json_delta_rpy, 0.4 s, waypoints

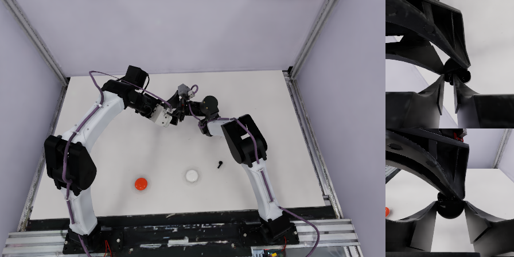R 445 74 149, -3 98 18, 100 2 1, 49. L 450 89 163, 20 -51 -84, -72 50 -48, 15. Camera -83 -31 918, 50 -2 -86, -4 -100 0

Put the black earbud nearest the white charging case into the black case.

{"right": {"position": {"x": -1.0, "y": 0.1, "z": -0.1}, "rotation": {"roll": 0.0, "pitch": -0.4, "yaw": 0.4}, "grip": 0.09}, "left": {"position": {"x": -0.4, "y": -1.7, "z": 0.6}, "rotation": {"roll": -0.2, "pitch": -0.1, "yaw": -0.1}, "grip": 0.36}}
